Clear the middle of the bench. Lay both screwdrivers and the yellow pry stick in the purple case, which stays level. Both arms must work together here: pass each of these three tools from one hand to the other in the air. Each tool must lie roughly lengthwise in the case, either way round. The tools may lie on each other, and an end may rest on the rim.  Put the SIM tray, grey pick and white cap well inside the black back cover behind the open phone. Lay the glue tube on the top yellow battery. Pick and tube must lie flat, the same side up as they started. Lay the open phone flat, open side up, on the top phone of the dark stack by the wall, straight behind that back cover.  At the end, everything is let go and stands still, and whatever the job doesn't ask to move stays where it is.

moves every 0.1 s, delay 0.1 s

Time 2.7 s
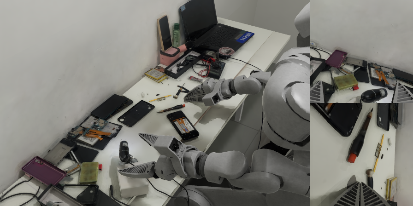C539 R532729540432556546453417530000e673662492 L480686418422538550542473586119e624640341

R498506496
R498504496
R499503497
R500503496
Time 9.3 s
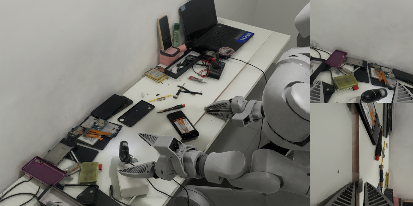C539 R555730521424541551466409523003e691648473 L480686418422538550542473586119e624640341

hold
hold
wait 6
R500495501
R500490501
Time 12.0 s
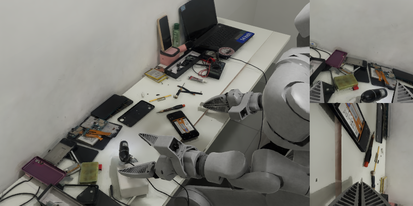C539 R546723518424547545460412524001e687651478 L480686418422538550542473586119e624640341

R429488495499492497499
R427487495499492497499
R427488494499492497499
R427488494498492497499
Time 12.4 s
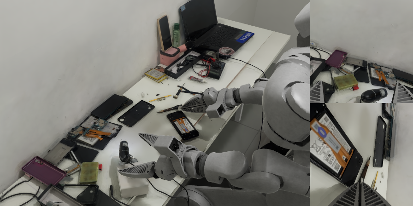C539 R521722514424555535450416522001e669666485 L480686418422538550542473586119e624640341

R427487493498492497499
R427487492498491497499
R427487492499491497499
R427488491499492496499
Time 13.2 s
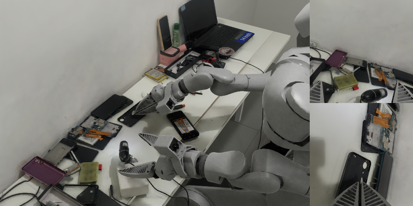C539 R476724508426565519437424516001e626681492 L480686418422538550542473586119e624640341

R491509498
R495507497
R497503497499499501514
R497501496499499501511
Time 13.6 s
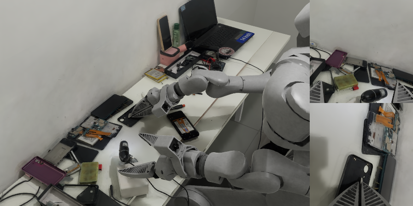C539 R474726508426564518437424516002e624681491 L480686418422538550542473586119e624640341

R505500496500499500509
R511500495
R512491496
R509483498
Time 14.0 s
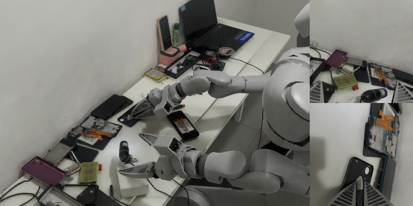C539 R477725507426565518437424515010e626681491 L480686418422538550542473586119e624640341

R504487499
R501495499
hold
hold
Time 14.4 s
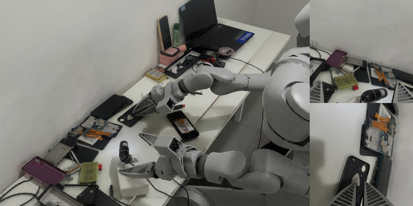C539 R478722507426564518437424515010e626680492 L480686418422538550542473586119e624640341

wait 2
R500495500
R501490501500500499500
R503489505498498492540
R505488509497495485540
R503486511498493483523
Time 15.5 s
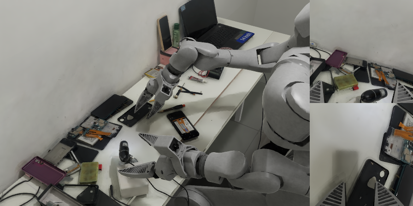C539 R486721507456590502411456510049e606665515 L480686418422538550542473586119e624640341

R499481530501496485500e459432550
R497479529500496485500
R494477528500496485500
R496481520499495485500e456439513
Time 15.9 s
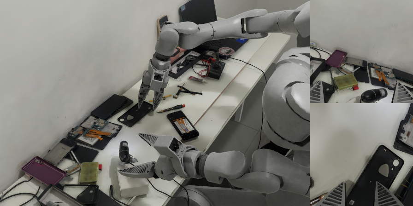C539 R491721513482598497402482505049e591642530 L480686418422538550542473586119e624640341

R494480518499494486500
R492480517499494488500
R494483513499494488500
R498487515499492489500e462458483
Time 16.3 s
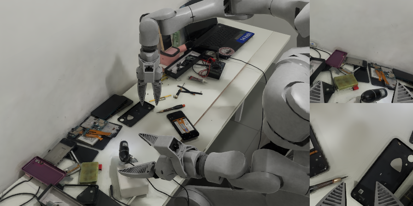C539 R495719518505600492400505498049e576625530 L480686418422538550542473586119e624640341

R499487518499490492500e466466480
R502491524499486497500
R506496525499484501500
R512503519498488501500
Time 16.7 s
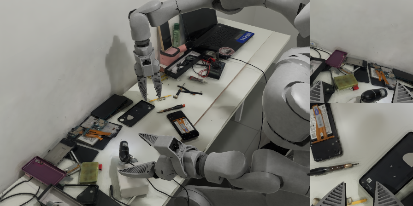C539 R497717527514599492403512480049e569616527 L480686418422538550542473586119e624640341

R514507517498490503500
R512508516499491504500e516485516
R512505514499492504500e514482515
R502497511499493506500
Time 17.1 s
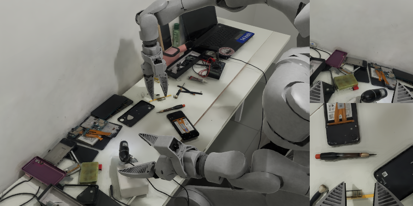C539 R503721533511599492406508468049e573615531 L480686418422538550542473586119e624640341

R503498508499495504500
R504500507499496502500
R503500506499497502500
R503501507499497502500e504489504
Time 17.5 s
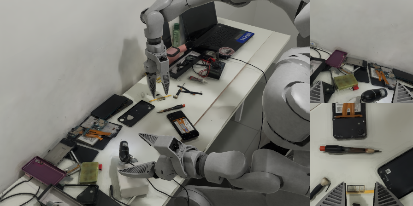C539 R504721535508599491407504463049e576612534 L480686418422538550542473586119e624640341

R504501506500497502500e503488504
R497495504500497503500
R500498503500497502500
R501499504500498502500
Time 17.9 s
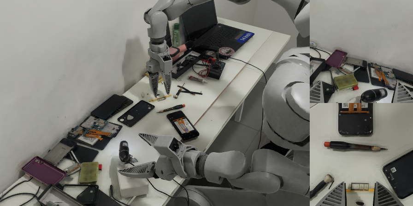C539 R506723537506599491409502459049e578610535 L480686418422538550542473586119e624640341

R500499502
R500498502
R499498501
R499498501
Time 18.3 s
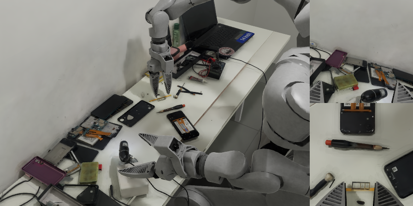C539 R506722538505599491409501458049e579610536 L480686418422538550542473586119e624640341

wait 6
R500509498
R500519496500499500500
R502519497
R503514497
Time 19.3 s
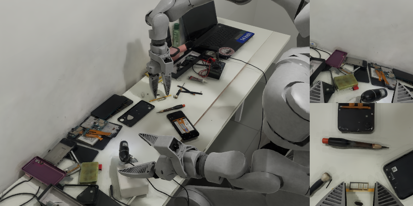C539 R506726537504600491409500458049e578611535 L480686418422538550542473586119e624640341

R502509498
R502507499
R502505499
R502504499
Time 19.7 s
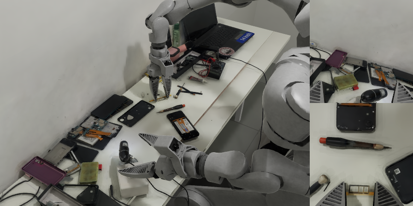C539 R506728537505600491409500458049e578613535 L480686418422538550542473586119e624640341

R502504499
R502504499
R502504499
R502504499
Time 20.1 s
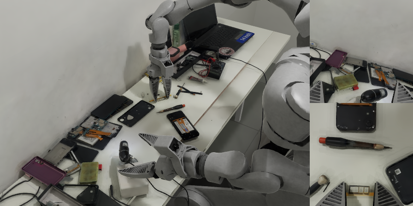C539 R506729537505600491409500458049e578613535 L480686418422538550542473586119e624640341

R502504499
R502504499
R501503499
R501502499
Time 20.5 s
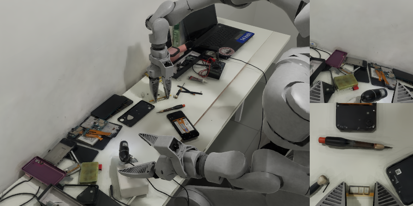C539 R506729537505600491409500458049e578613535 L480686418422538550542473586119e624640341

R502502498
R502502498
R502502499
hold
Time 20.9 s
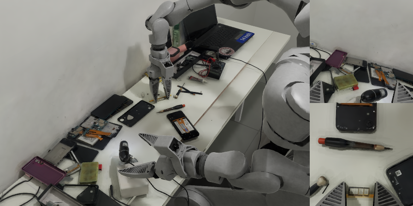C539 R506730537505599491410500457049e577613534 L480686418422538550542473586119e624640341

hold
hold
hold
hold
R500501500
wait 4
R500501500500500500490
R500501500500500500490
R501502500500500500486
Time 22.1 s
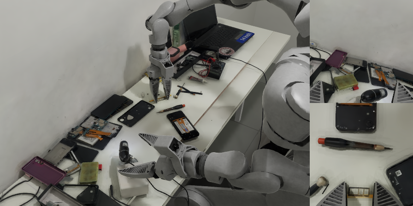C539 R506730537505599491409500457040e578613534 L480686418422538550542473586119e624640341

R501501500500500500492
R501500500500500500495
R500500500
hold
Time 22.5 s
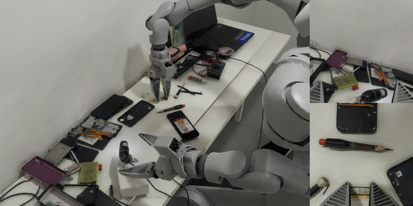C539 R506730537505599491410501457034e578613535 L480686418422538550542473586119e624640341

hold
hold
hold
R500499500500500500517
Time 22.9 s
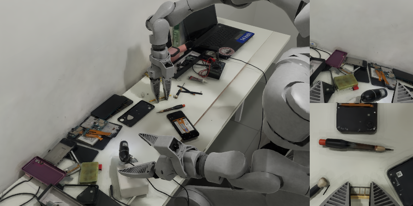C539 R506730536505599491410501457034e578613535 L480686418422538550542473586119e624640341

R500499500500500500517
R498484500500500500512
R495469499500500501505
R496475501
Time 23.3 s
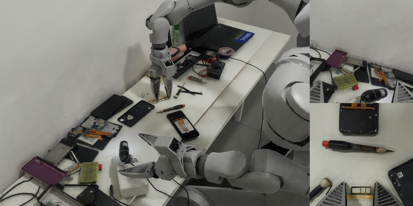C539 R507725536506599491410502457049e578612535 L480686418422538550542473586119e624640341

R496488502
R498496501
R498497500
R498497500
R498498500
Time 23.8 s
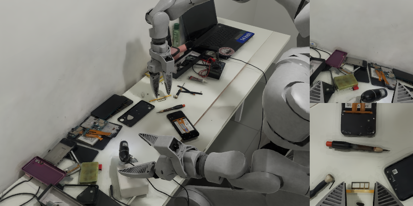C539 R507722537505599491410501457049e579609536 L480686418422538550542473586119e624640341

R499498500
hold
hold
hold
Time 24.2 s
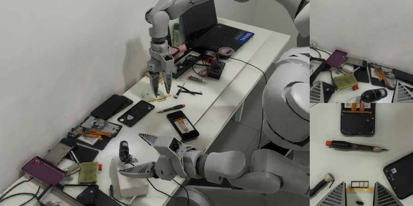C539 R506722537505599491410501457049e579608536 L480686418422538550542473586119e624640341

hold
R501500501500508500480
R501499502500516500480
R504497506500525500490
R505496507501531500500
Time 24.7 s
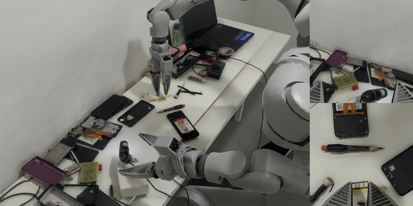C539 R507722536503599489403500476027e582606538 L480686418422538550542473586119e624640341

R505496509501533500500
R504496509501533500500
R504496509501533500500
R505496509501533499500
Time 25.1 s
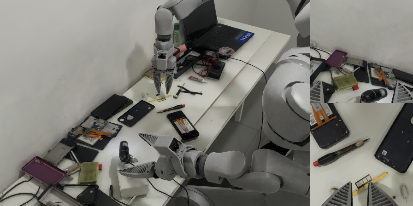C539 R508720539498599489403501523027e588602541 L480686418422538550542473586119e624640341

R504496509501533500500
R504496509502533500500
R505496508502533499500
R505496508501533499500e505512502
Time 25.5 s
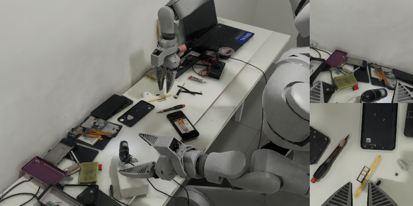C539 R509718541494600492424501565027e591602542 L480686418422538550542473586119e624640341

R506498508501529499500e505516502
R513505507500526498500
R510505504500519499500
R507504504501514499500
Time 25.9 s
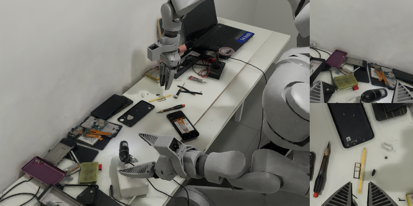C539 R510716543492600495452500588027e592605542 L480686418422538550542473586119e624640341

R505504502500507499500
R503503502
R501502501
R501502501
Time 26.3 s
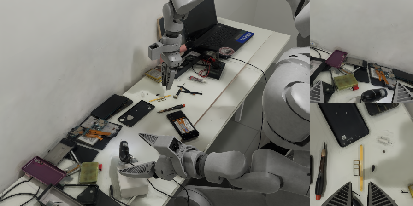C539 R511717543492600495458501591027e592606543 L480686418422538550542473586119e624640341

R501502501
R501502501
R500502501
hold
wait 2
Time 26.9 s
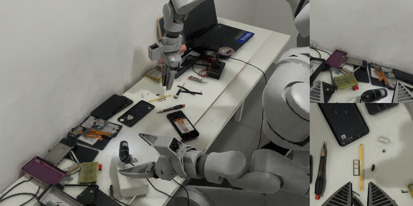C539 R511717544492600495458501591027e592607542 L480686418422538550542473586119e624640341

hold
R498512500501500500491
R496524500501500500491
R497526497500500500494
R497522497
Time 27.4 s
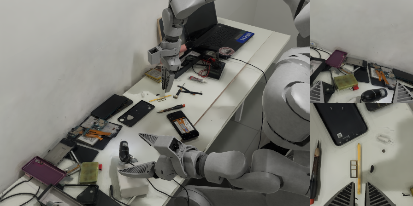C539 R511724544492600497458500591018e590610542 L480686418422538550542473586119e624640341

R498515498
R498509498
R498505499
R498502499
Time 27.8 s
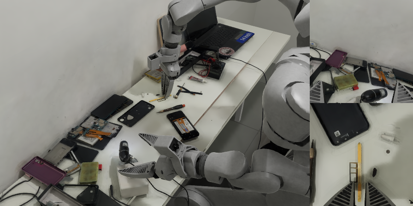C539 R510729544492600497458500591018e590613541 L480686418422538550542473586119e624640341

R498501499
R498501499
hold
R498500499
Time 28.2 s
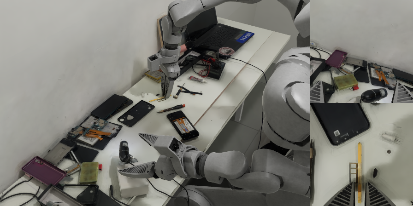C539 R510730544492600497458500591018e589613541 L480686418422538550542473586119e624640341

hold
R498500499
hold
R498501500
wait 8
R498501499500500500493
R498501499500500500493
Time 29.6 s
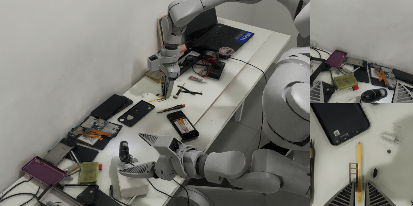C539 R510730544493600496458500591017e589614541 L480686418422538550542473586119e624640341

R499501499500499500491
R499501500500500500495
R499501500500500500491
R500498500500500500495
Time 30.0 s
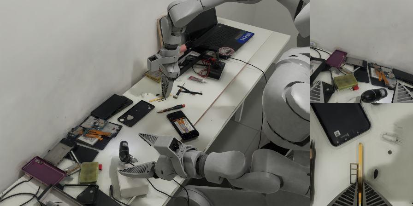C539 R510730544493600496458500591005e589613541 L480686418422538550542473586119e624640341

R500493500
R500489500
R500477501
R501467500
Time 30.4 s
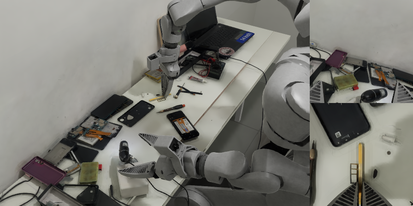C539 R510726543493600496457500590005e589612541 L480686418422538550542473586119e624640341

R500476500
R499489500
R500497499
R500497499
